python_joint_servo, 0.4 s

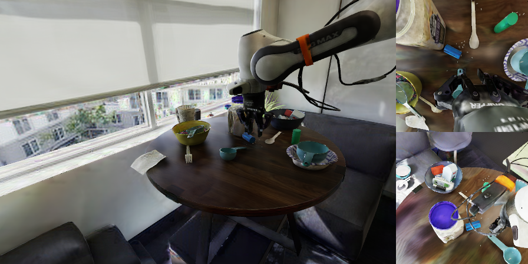R joints -1 19 6 -92 -12 111 -81, 657 9 75, 2 -16 -99, -100 -2 -1, 40. Camera 295 642 374, 68 -63 -37, -70 -71 -7
arm.servo_j([-0.013, 0.332, 0.099, -1.611, -0.206, 1.935, -1.422])
arm.gripper.move(0.040)

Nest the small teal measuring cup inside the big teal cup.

arm.servo_j([-0.023, 0.451, 0.121, -1.434, -0.098, 1.867, -1.454])
